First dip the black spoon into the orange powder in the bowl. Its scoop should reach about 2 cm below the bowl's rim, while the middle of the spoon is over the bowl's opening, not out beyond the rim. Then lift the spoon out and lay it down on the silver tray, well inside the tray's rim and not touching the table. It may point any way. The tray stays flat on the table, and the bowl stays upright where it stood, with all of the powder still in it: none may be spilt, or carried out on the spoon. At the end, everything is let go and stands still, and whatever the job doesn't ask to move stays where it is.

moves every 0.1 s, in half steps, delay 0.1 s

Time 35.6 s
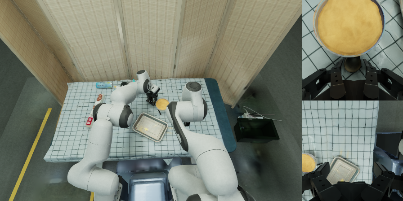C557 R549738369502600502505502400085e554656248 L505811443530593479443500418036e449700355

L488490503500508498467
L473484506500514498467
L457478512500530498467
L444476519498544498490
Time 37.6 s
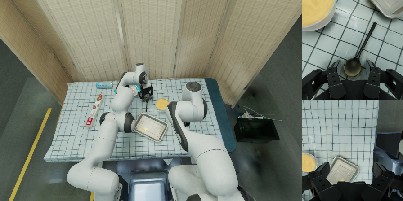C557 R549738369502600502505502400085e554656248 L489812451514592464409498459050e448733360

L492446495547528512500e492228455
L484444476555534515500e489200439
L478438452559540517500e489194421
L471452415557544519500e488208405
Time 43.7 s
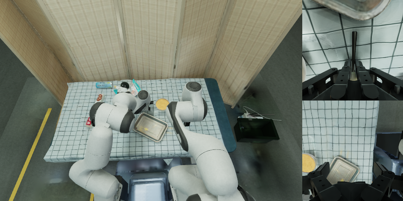C557 R549738369502600502505502400085e554656248 L487811441503593537400500508007e453681341

L506458499490494499493
L513440493476484500493
L520424484464478501493
L530416479456476500493
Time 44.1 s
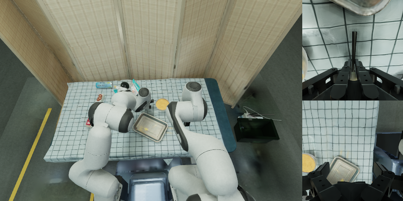C557 R549738369502600502505502400085e554656248 L488808442501595532400500503007e452680341

L537418473454476498493
L545426470452478496493
L549438468452478494493
L555446469451478490493
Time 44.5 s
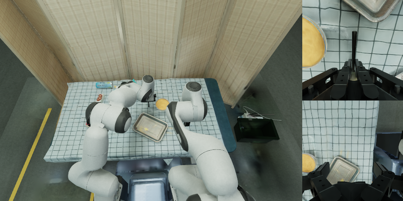C557 R549738369502600502505502400085e554656248 L492796440498599512401499487007e450677340

L561452471451476488493
L567460474451474486493
L570464476451474484493
L577468475451474482493
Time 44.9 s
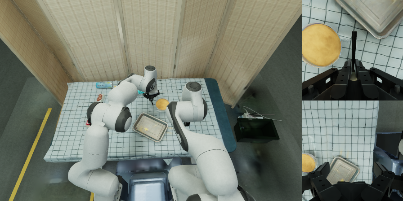C557 R549738369502600502505502400085e554656248 L499788436502599489403499474007e450680343

L579468475451472482493
L583470475452472480493
L585470475454474478493
L568478484466482481493
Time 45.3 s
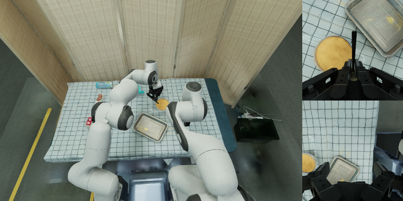C557 R549738369502600502505502400085e554656248 L507784433512594469408499460007e451689348

L564480484470484481493
L562478481470484479493
L562476477470484479493
L550478480477490484493
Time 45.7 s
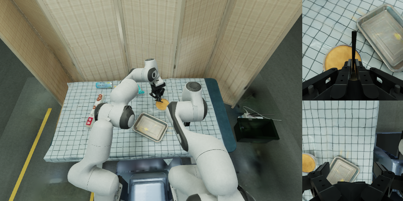C557 R549738369502600502505502400085e554656248 L514783431522588458413499451007e451697352

L546480482479492484493
L544482480481494486493
L544482478481494484493
L542482478481494486493
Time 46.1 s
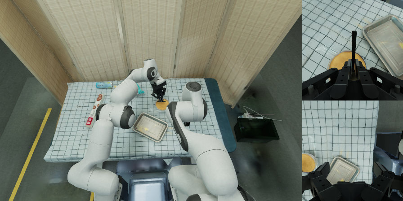C557 R549738369502600502505502400085e554656248 L518783431529584453416499446007e451702354

L540482477481494486493
L538482479483494486493
L536482479485496487493
L532480481487498489493
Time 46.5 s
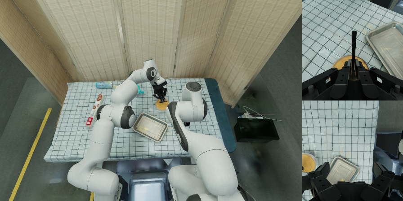C557 R549738369502600502505502400085e554656248 L521783430534580451419499442007e451705356

L526478480489502489493
L524478482491502491493
L522478482493502491493
L520478482493502491493
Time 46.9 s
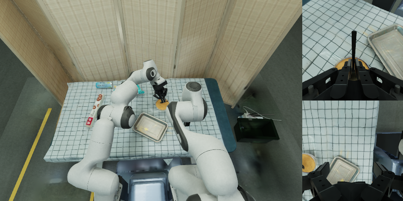C557 R549738369502600502505502400085e554656248 L523783430536578449419499441007e451706356

L520478482493504493493
L515482485495504493493
L511488491
L506496497
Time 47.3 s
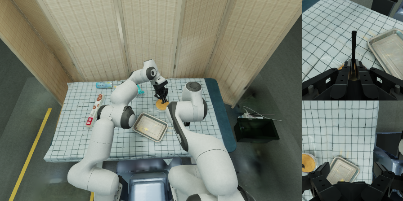C557 R549738369502600502505502400085e554656248 L525781428538576447419500442007e451706356

hold
hold
hold
hold
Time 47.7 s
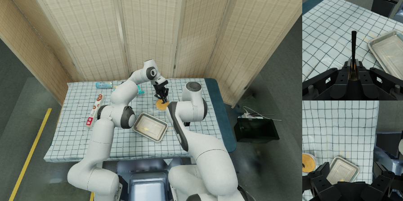C557 R549738369502600502505502400085e554656248 L525780427538575446419500442007e451707356

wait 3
L496516504
L493528507
L491538511
L489540513
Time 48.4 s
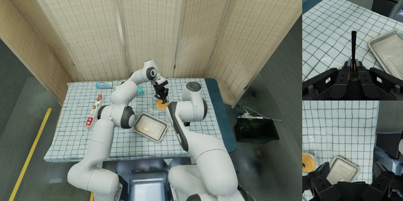C557 R549738369502600502505502400085e554656248 L525782428539575446419500442007e451708356

L489536513
L491530513
L493526513
L493522513
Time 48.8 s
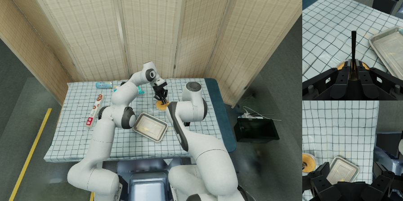C557 R549738369502600502505502400085e554656248 L524787429539574446419500441007e451712358

L491522511
L491522509
L491516507
L491512505
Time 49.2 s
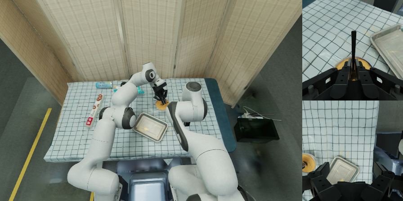C557 R549738369502600502505502400085e554656248 L524789430540574446419500441007e451714358

L491508505504504504493
L492506503504504504493
L494506503504504504493
L494506503504504504493
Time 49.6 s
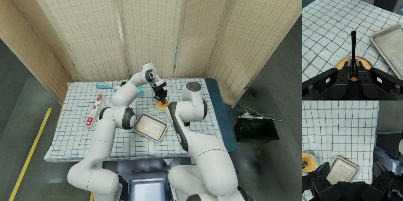C557 R549738369502600502505502400085e554656248 L524790430540574446419500441007e451715358

L494506503504504504493
L496506502
L498504500
L498504500
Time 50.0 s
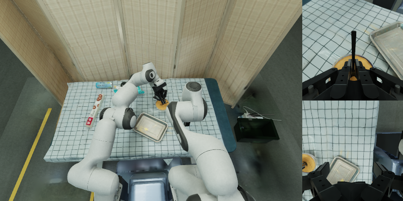C557 R549738369502600502505502400085e554656248 L523790430539575446419500442007e452716358

hold
hold
hold
hold
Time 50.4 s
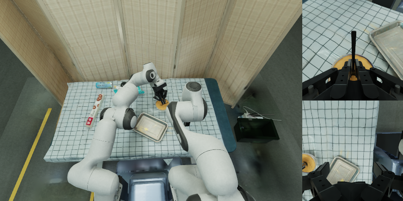C557 R549738369502600502505502400085e554656248 L523791430538576446418500442007e452716358

L502486496
L507472493
L511450485
L514428477
L506418456505498507493
L496414435513498511493
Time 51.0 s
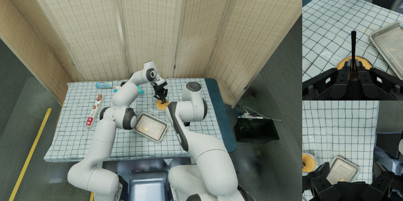C557 R549738369502600502505502400085e554656248 L524786430537576447418501443007e452712357

L477436416524498520493
L455458398532498527493
L448482403526498526493
L428514381523498530493
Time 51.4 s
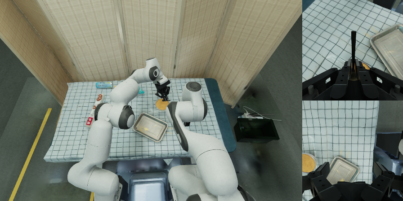C557 R549738369502600502505502400085e554656248 L526774427533585458418505444007e451693350

L417540376527498531493
L430538403524496524493
L428530403530496525493
L426526405536496527493
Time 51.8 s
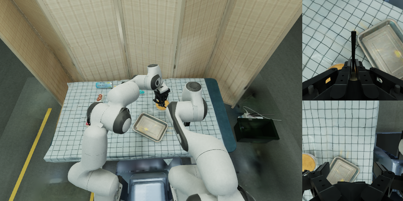C557 R549738369502600502505502400085e554656248 L519778416521592468416501446007e450676338

L439518422530494521493
L437522414534494523493
L433530414538494523493
L442526427530494519493
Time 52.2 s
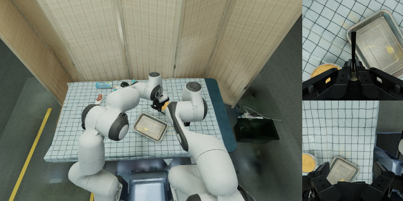C557 R549738369502600502505502400085e554656248 L513782408510598483415500447007e450666328

L441534420532494519493
L437540422538494522493
L445532437533494517493
L450542429533494517493
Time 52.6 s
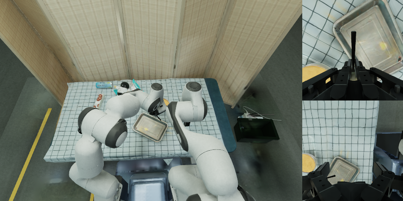C557 R549738369502600502505502400085e554656248 L506788401498600500415498448007e450661320

L450550431537494517493
L459540442529494513493
L465546441529494511493
L470544449527496508493
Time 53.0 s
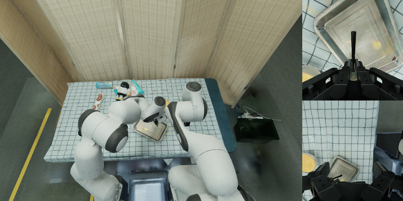C557 R549738369502600502505502400085e554656248 L501795395487598516414497448007e452660316

L472546455527496508493
L480540458520496504493
L487540463512494499493
L491540467507494495493
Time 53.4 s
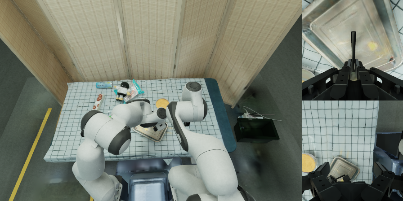C557 R549738369502600502505502400085e554656248 L498800392479593529414497449007e455660315

L493538471503494494493
L493538471501494494493
L493536471501494494493
L496534474501496492493
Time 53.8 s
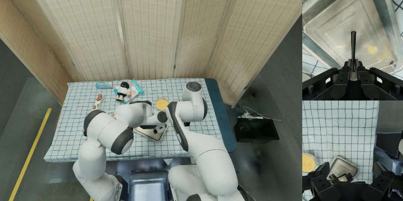C557 R549738369502600502505502400085e554656248 L497804391478592531414497448007e457662316

L496532474501496492493
L496532474501496492493
L498526474501494494493
L498520474499494492493
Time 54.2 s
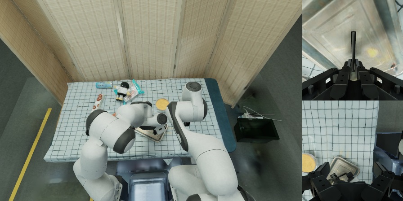C557 R549738369502600502505502400085e554656248 L496807391478592533414497449007e458663317

L500514476499494492493
L500512478499496492493
L500510478499496492493
L502510478499496492493
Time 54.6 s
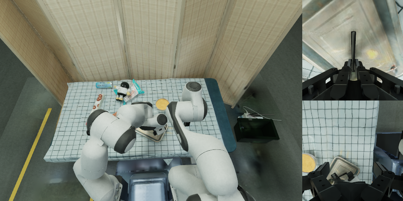C557 R549738369502600502505502400085e554656248 L496808391478592533414498448007e459663317

L498510478499496494493
L496508480
L495504486
L499500494
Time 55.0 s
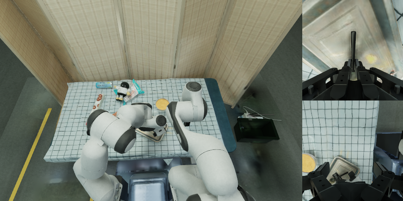C557 R549738369502600502505502400085e554656248 L496809388480593532415500447007e459663317

L500496500
L500494502
L500494502
L500494502
L500494502
L500496500
hold
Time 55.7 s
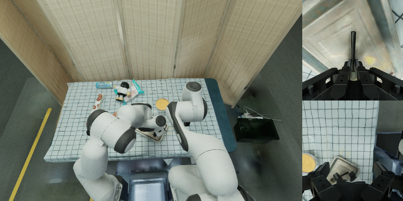C557 R549738369502600502505502400085e554656248 L496810388480593532415500447007e459663317

hold
hold
hold
L498500500500500500521
L498498500500500500521
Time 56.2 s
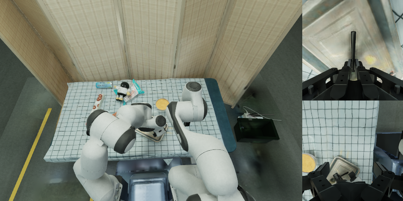C557 R549738369502600502505502400085e554656248 L496809388480593532415500447008e459663317

L498498500500500500526
L498496498500500500518
L500476496500500500521
L503458494500500500513
